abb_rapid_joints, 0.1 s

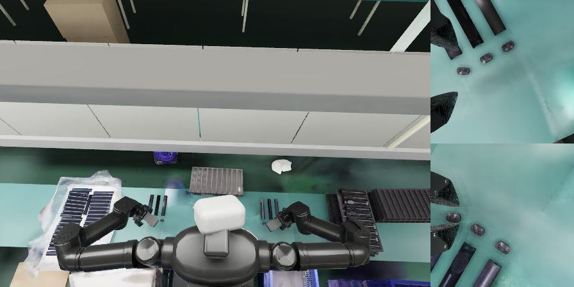R joints 84 -93 -36 -123 21 15 47, 225 -381 17, -1 0 -100, 86 51 -1, 23. L joints 86 82 45 -123 -27 6 -52, 227 415 45, 0 0 -100, -87 50 0, 60. Camera -83 7 1436, 52 1 -85, 3 -100 1
T_ROB_R: MoveAbsJ [83.9,-93.4,-36.0,-123.4,21.3,14.5,46.8], vmax, fine, tool0;
T_ROB_R: g_MoveTo 23.4;
T_ROB_L: MoveAbsJ [86.1,81.7,44.6,-122.9,-26.6,5.8,-52.5], vmax, fine, tool0;
T_ROB_L: g_MoveTo 59.8;

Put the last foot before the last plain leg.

T_ROB_R: MoveAbsJ [82.3,-90.5,-37.1,-125.3,22.2,13.7,50.3], vmax, fine, tool0;
T_ROB_R: g_MoveTo 59.8;
T_ROB_L: g_MoveTo 59.5;
